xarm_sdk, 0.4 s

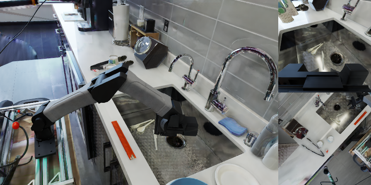R 484 -102 -16, 35 73 -59, 90 -44 -1, 43. Camera 92 -619 611, 36 75 -56, 92 -39 8
arm.set_servo_cartesian([484.2, -102.2, -16.5, -179.4, -54.1, 63.6])
arm.set_gripper_position(494)

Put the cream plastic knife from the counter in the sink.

arm.set_servo_cartesian([471.6, -110.8, 14.3, -177.1, -51.6, 60.5])
arm.set_gripper_position(507)
